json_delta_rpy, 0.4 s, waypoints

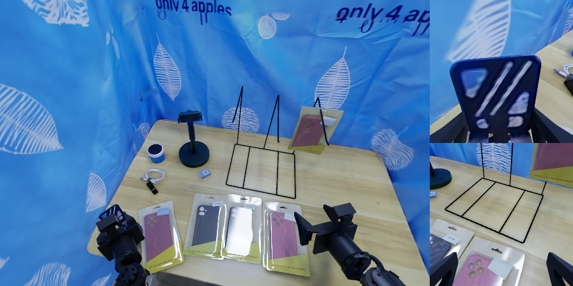R 395 -202 151, 90 22 -38, 23 -97 -1, 85. L 399 356 74, 79 55 -29, 57 -82 1, 56. Base. Camera 159 60 708, 66 0 -75, 1 -100 0

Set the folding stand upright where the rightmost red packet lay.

{"right": {"position": {"x": -1.0, "y": 42.0, "z": 17.8}, "rotation": {"roll": 4.3, "pitch": -0.5, "yaw": 11.1}, "grip": 0.41}, "left": {"position": {"x": -4.6, "y": 14.6, "z": 29.4}, "rotation": {"roll": 0.1, "pitch": 0.7, "yaw": -0.8}, "grip": 0.17}}
